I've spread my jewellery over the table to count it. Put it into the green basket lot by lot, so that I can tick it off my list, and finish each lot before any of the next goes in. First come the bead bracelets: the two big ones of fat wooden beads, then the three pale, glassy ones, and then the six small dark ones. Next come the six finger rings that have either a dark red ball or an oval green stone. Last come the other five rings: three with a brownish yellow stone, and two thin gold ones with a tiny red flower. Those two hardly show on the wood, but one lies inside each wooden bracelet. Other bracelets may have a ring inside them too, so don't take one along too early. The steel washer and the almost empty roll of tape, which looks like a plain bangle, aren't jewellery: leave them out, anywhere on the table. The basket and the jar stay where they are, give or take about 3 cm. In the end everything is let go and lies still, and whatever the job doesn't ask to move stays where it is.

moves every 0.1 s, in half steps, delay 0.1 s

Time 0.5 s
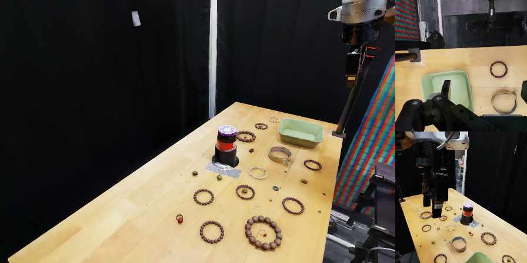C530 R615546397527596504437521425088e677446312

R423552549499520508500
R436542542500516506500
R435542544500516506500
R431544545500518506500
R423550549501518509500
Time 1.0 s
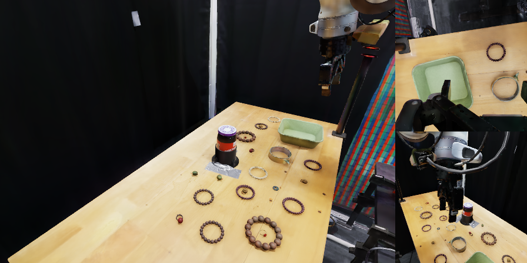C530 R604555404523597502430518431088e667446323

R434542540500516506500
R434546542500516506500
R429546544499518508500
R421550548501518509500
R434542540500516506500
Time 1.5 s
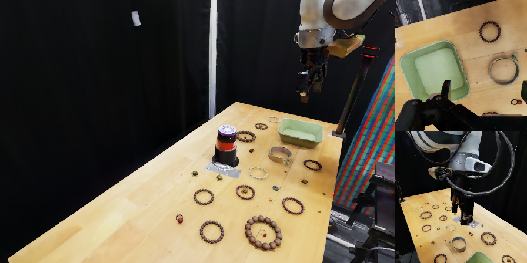C530 R593564411518598501424515437088e657448332

R432546541500516506500
R427548543499516508500
R419552547501518509500
R433544539500516506500
R430548540500516506500
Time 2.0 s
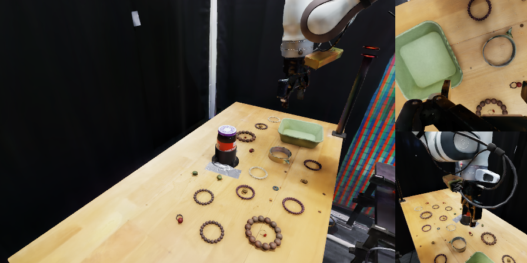C530 R583573418515599500418512444088e648453341

R427550543499516508500
R419554547501518509500
R433544539500516506500
R430548540500516506500
R425550543499516508500
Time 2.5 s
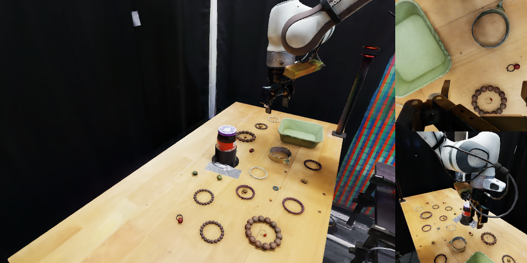C530 R573581424511599499413509451088e640459349

R419554547501518509500
R430546540500516506500
R430550540500516506500
R425552543501516509500
R420554545501518509500
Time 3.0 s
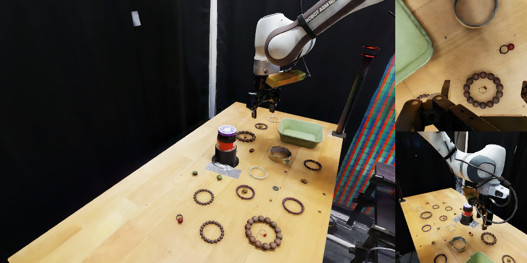C530 R562590430507600499409506458088e632467357

R438542536500514506500
R441540533500514506500
R445534533500512506500
R446532531500512506500
R457524524500510506500
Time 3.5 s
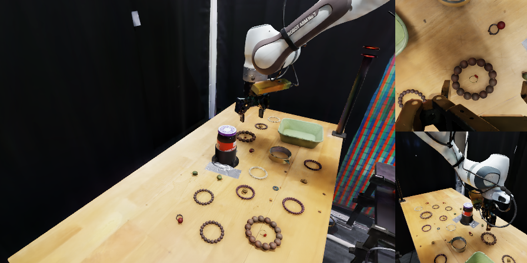C530 R554597436504600499407503465088e627475362

R460522520500510506500
R465520518501508504500
R465518516501508504500
R468516515501508504500
R473512512499506504500
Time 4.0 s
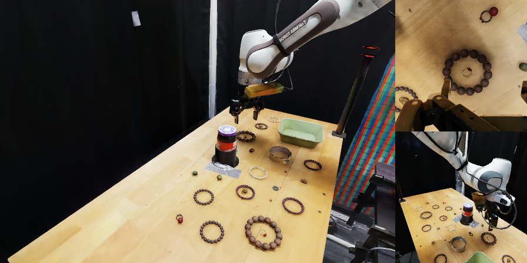C530 R550600439502600500405502468088e624480364

R475512513499506504500
R475512513499506504500
R475514511499506504500
R478512510499506502500
R481508506
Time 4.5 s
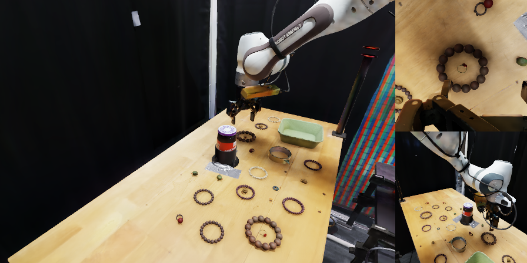C530 R547602440501600500405501469088e623482365

R484506505
R487502502
R489502501
R491502501
R491502501
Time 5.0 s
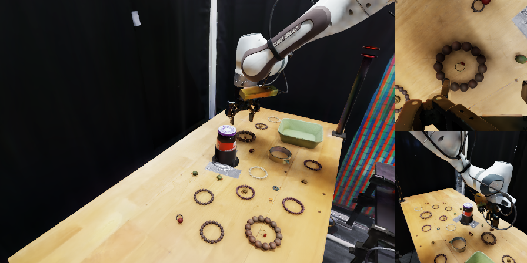C530 R546603441500600500405500470088e622484366

R492502499
R494502498
hold
hold
hold
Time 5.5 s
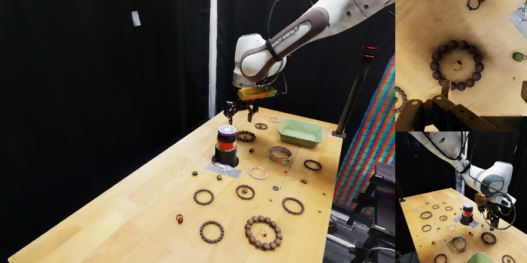C530 R545603441500600500404500471088e622484366

R503498497
R503498497
R503498499
hold
hold
hold
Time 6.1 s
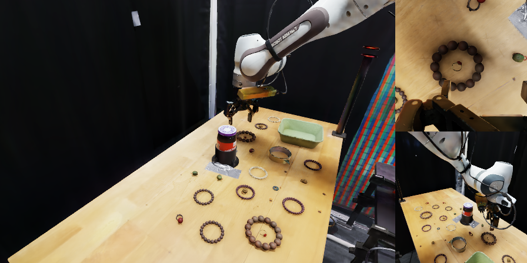C530 R545603441500600499404500471088e622485366

hold
R503514499500500500460
R501530498500500500460
R501550498500500500460
R498560499501500503460
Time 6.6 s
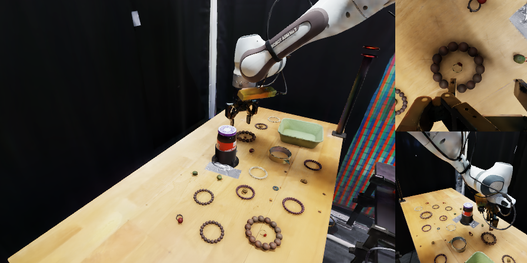C530 R546605440501600499404501471064e621486367

R495560503503500503468
R492544506503500505478
R489534507504500506488
R489528509504500506500
R488526511504500506500
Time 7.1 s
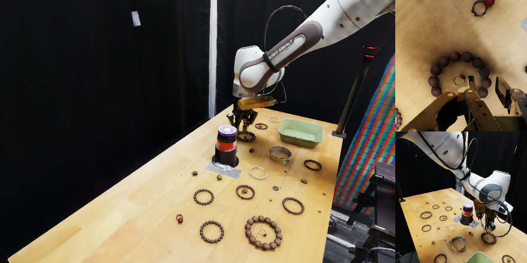C530 R546614439502600498404501471032e620489368

R489526509505500504500
R488520511505500504500
R488520511505500504500
R488520511504500506500
R488524511504500506500
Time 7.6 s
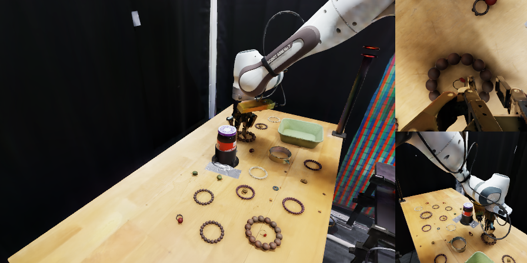C530 R546617439502600497404501471032e619491369

R489520509504500506500
R489516509505500504500
R489510509505498504500
R489506509505498504500
R491506510505498504500
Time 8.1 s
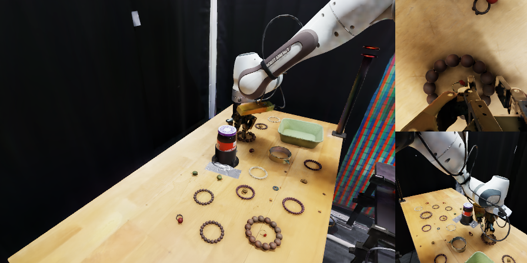C530 R546619439502600497404501471032e619492369

R491506510505500504500
R493506508
R496504505
hold
hold
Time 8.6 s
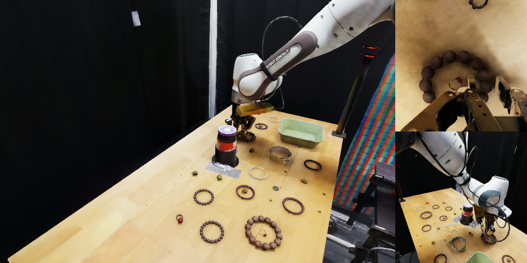C530 R545619440500600499404500471032e618493369

hold
hold
hold
R502498501500500500468
R502498501500500500468
R502498501500500500471
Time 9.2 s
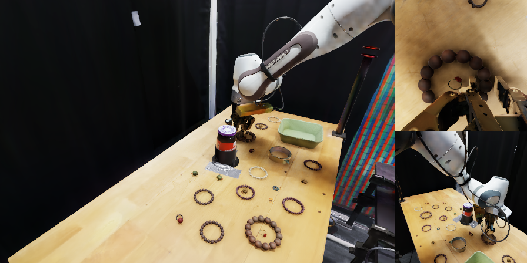C530 R545619440500600499404500471018e618493369

R502498501500500500482
R503498499500500500485
R503498499500500500485
R503498499500500500485
R503498499
R503498499
R503498499
R503498499
R503484499
R503468499
R521442499
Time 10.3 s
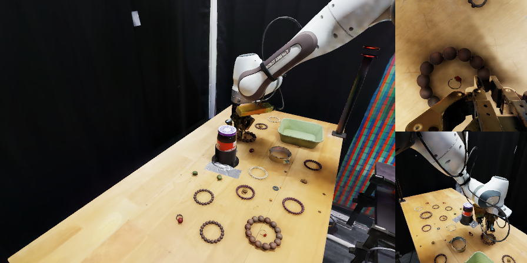C530 R544619441499600500404499471016e619491369

R540420498
R571420494
R594428491
R607440487495496496490
R587458484497494497490
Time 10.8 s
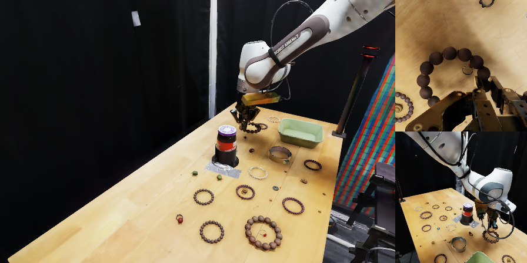C530 R553607443499600501404499473016e624483367

R587466484496494499490
R587472484498494499490
R597472487
R577476489
R581472491
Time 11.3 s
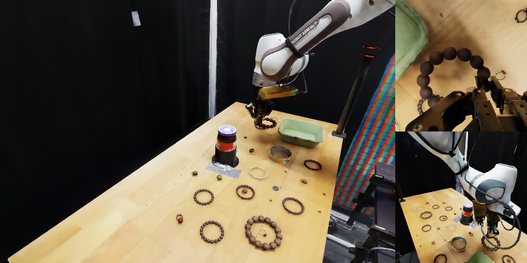C530 R569602442501600500404501473016e632473364

R583470489
R594470491
R575474491
R576474491
R579474490
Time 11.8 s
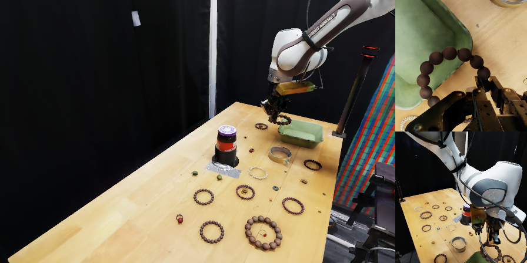C530 R584598442501600500404501473016e639466361

R589472491
R570476491
R574484493
R575494491498496506490
R585504490498496506490
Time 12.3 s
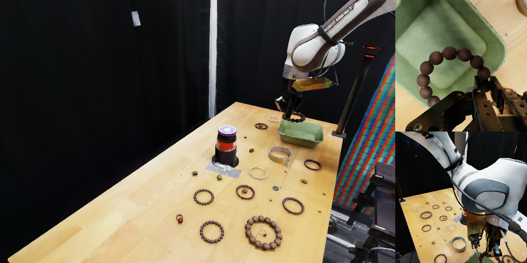C530 R597596442502600500404502472016e644462359

R568504493
R555526493
R541546490
R532558492
R523566495
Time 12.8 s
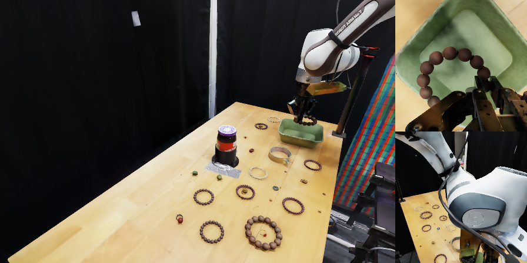C530 R609602440501600500404501472016e647461359

R513564500
R503560503
R498542508
R496536507
R495530509
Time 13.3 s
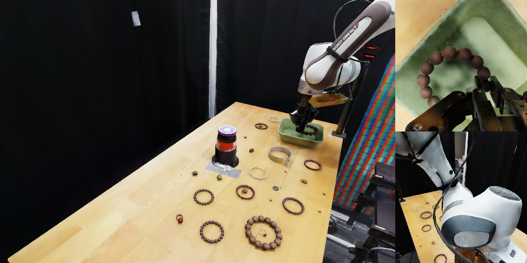C530 R611611439501600500404501472016e645464363

R493526508
R493526508
R493520508
R493520508
R493522508
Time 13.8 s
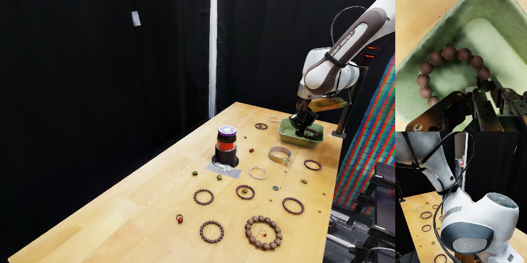C530 R611615439501600500404501472016e644466365

R491524510
R491520510
R491516510
R491510510
R490508511
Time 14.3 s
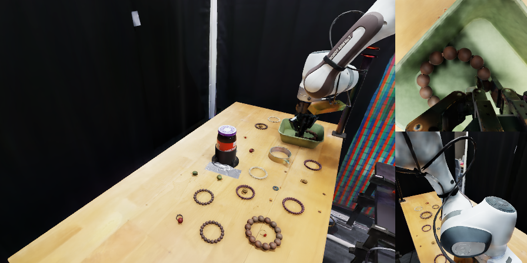C530 R612617438501600500404501472016e644467366

R490506511
R490506511
R492506510
R495504509
R498504506
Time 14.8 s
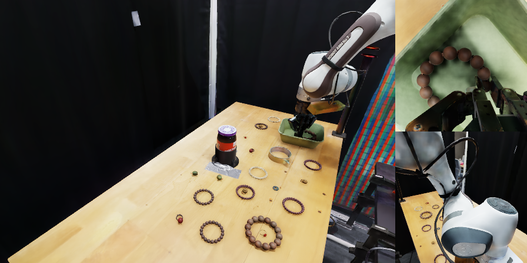C530 R611618439500600500404500471016e644468366

hold
hold
hold
hold
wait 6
R501496498501500498514
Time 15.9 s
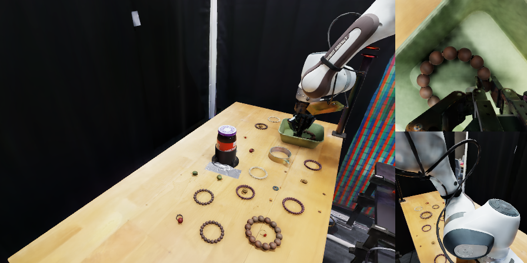C530 R610618440499600499404499471016e644468367

R501496498501500498509
R501480496501500498509
R501466496
R503434490
R506406483
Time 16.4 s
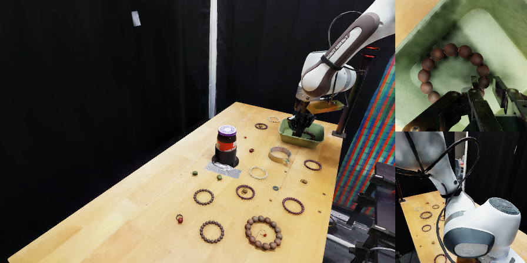C530 R610616441498600501404499471024e645466365

R493392445497500497507
R481388410497502497507
R470416387497502495506
R466446378497502495500
R468472380497502495500
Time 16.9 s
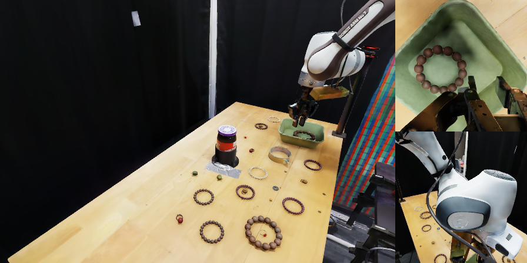C530 R603599431497600501405498470032e648458354

R483488410497502495500
R482496419498502493500
R479500422
R469502414
R475500429
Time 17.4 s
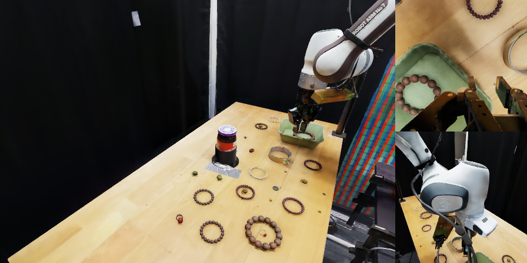C530 R597599416499600498405498470032e648455347

R471498427
R470498425
R466500417
R474500432
R472500430
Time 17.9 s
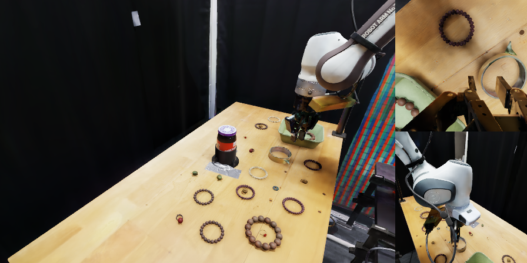C530 R589600402500600498405499470032e647453343

R470500429
R465500421
R473498434
R472498432
R470500429
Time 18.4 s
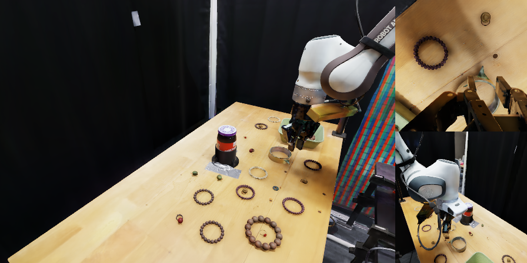C530 R582601388500600498405499470032e646453339

R465500421
R473500434
R470500431
R468500431
R462502422
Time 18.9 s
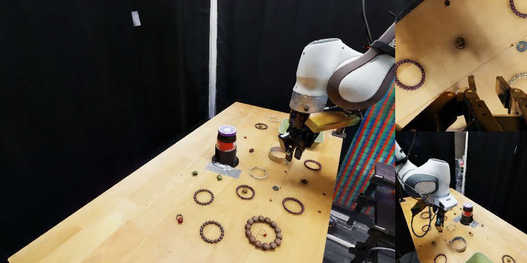C530 R575602377500600498405499470032e644453336

R472502436
R471504434
R467504433
R462506422
R468506437
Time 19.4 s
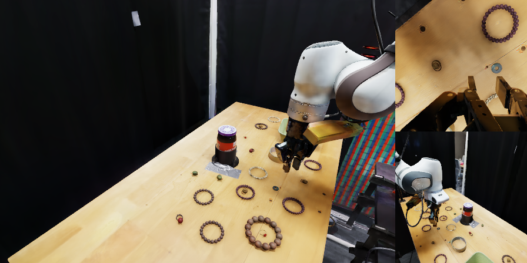C530 R568602364500600498405500470032e643453333

R465510434
R461512433
R455514426
R460514441
R455514437
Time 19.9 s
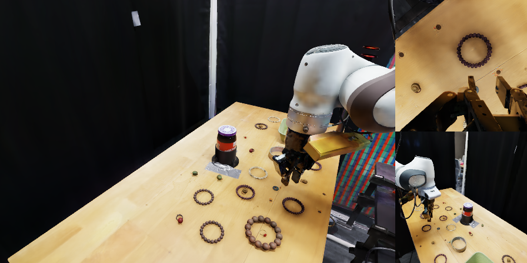C530 R562603349500600499405500470032e640453331

R452514434
R451514431
R452514429
R457514440
R464514450
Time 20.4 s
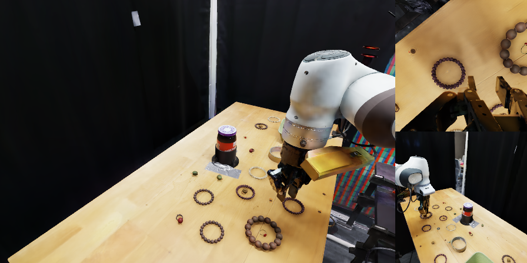C530 R554603337499600499405499470032e636455329

R475512469
R479512474
R482510479
R484510478
R484510478
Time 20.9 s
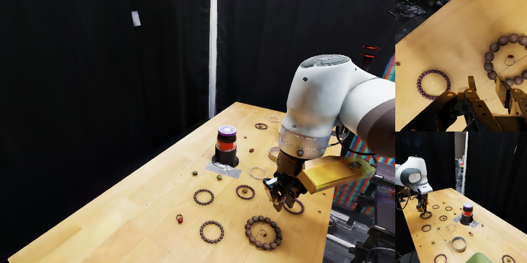C530 R551604333499600498405498470032e634456329

R489508482
R489508484
R489508484
R487508481
R490508484
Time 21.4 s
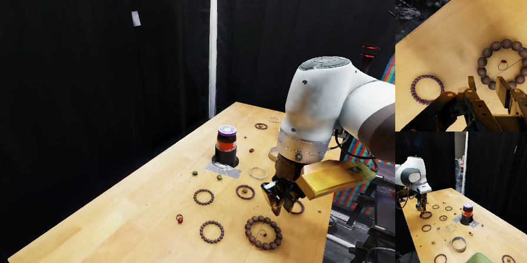C530 R550604330499600498405498470032e633457328

R494508487
R496508492
R497506495
R499506497
R499506496
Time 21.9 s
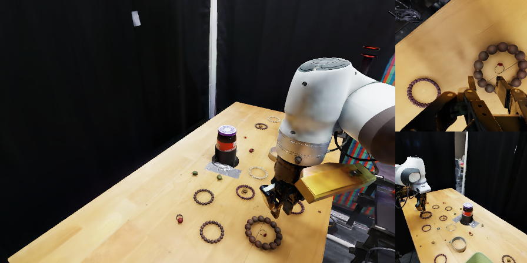C530 R549605329499600499405498470032e632457328

R499506496
R501504498
hold
R501500504
R503500505
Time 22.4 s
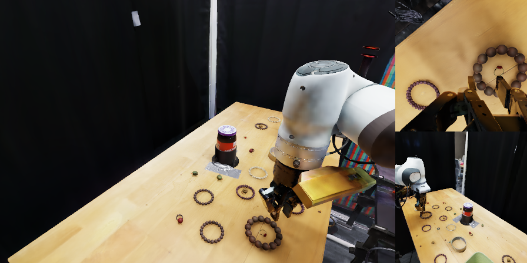C530 R549605328500600499404500471032e631458328

R501500504
R501500503
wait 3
R503512499
R503526499
R503542499
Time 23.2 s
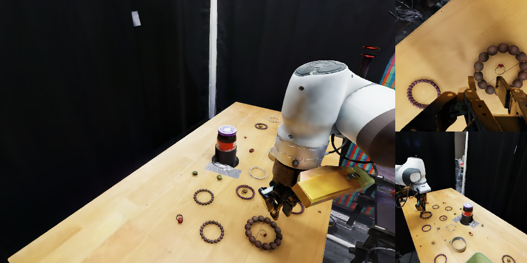C530 R549607329502600500404501471032e629458328

R501550498
R494548498
R489544496500502506500
R486536498500502506500
R487530496499502508500
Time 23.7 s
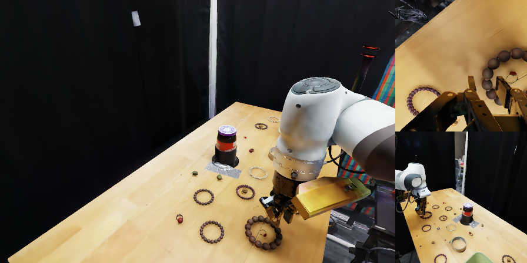C530 R551614329503600500404503471032e625461330

R487524496498502508500
R486522498498502506500
R488520498498502506500
R488520498500502506500
R488516498500500506500
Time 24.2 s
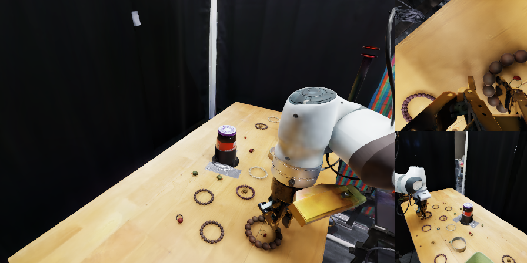C530 R551618329503600500404503471032e623463330

R489510496500500506500
R489506496498500508500
R489504496498502508500
R489502496498502508500
R490502497498502506500
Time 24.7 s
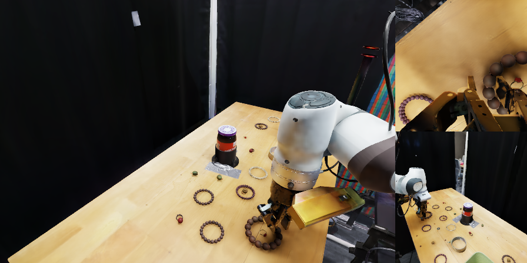C530 R550619329502600500404502471032e622464330

R494502498
hold
hold
hold
hold
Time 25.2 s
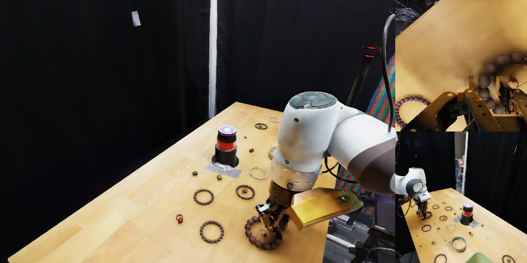C530 R549619328500600500404500471032e621464330

hold
hold
hold
hold
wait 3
R501498498500498500468
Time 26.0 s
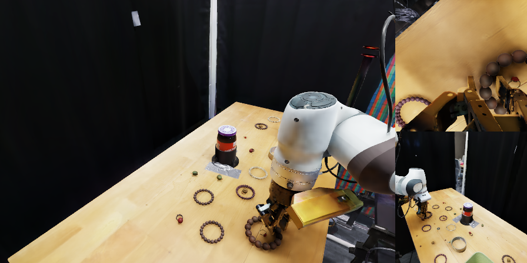C530 R549619329500600500404500472031e621464330

R501498498500498500468
R501498498500498500471
R501498498500498500481
R501498498500498500485
R500498500500498500485
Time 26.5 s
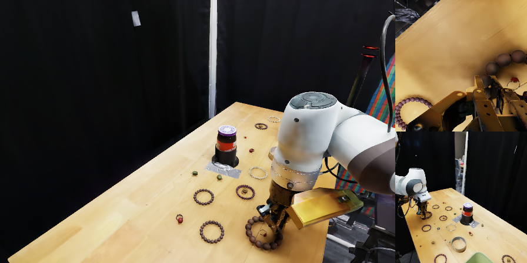C530 R549619328500600500404500472015e622464330

R500498500500500500485
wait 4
R499482502
R499468502
R510440514
R520420528
R540428551
R553444570
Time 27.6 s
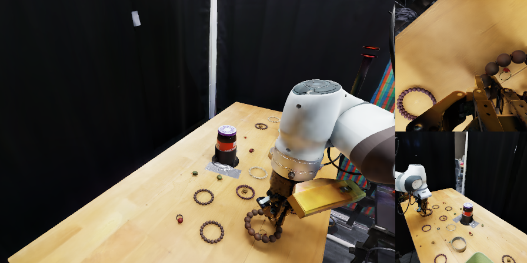C530 R549611331498600499404498472015e627460330

R562462579
R552480559
R550488559
R550490560
R552492572
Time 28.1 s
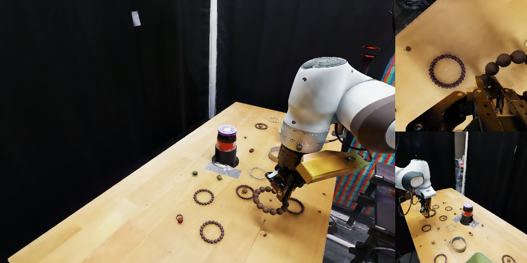C530 R557606344498600500404498472015e635456331

R542492558
R542490564
R543490567
R549490577
R539490561
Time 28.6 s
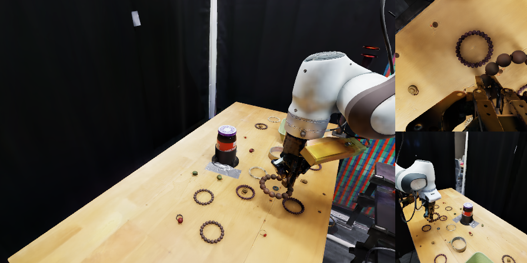C530 R566605359499600500404499472015e640454334

R540490564
R542490564
R547490574
R539492561
R540490564
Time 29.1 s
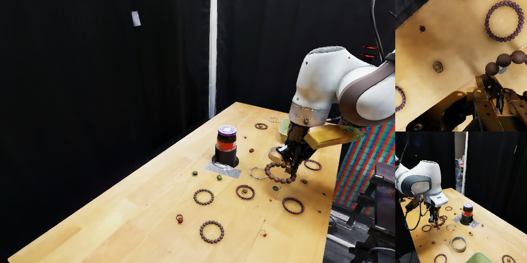C530 R573604370499600500404499472015e643453336

R540490566
R545490574
R537492560
R540492564
R542490566
